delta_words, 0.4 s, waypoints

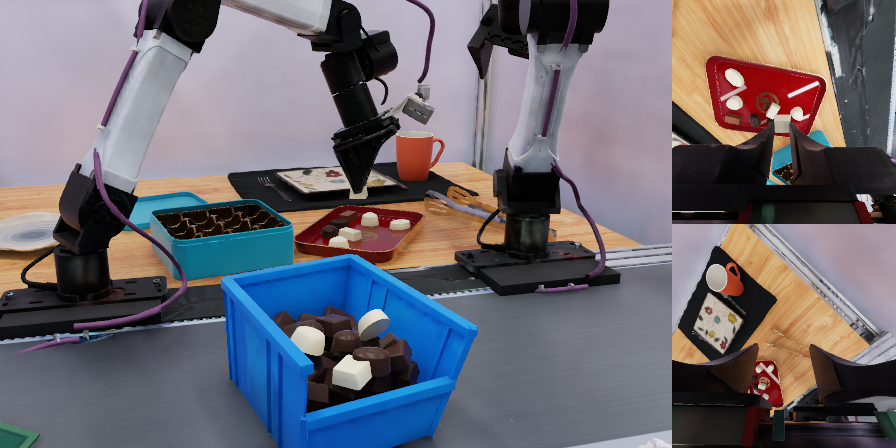R 303 96 1242, 21 74 64, 83 21 -52, 84. L 41 250 1069, 38 92 -8, -18 -2 -98, 24. Camera 354, 0 29 96, 100 0 0

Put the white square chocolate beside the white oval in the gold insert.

R right 0 tipaway 0 L left 165 up 3 near 50 ccw 29 tipleft 2 close 11
